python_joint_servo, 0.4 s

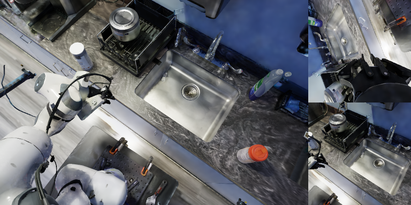R joints 15 -28 33 -158 -25 134 1, 330 195 367, 40 -35 -85, -75 41 -52, 31. Camera 146 -168 1240, 30 19 -93, 52 -85 0
arm.servo_j([0.258, -0.481, 0.567, -2.763, -0.442, 2.337, 0.022])
arm.gripper.move(0.031)

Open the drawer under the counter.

arm.servo_j([0.025, -0.067, 0.953, -2.667, -1.155, 2.446, 0.547])
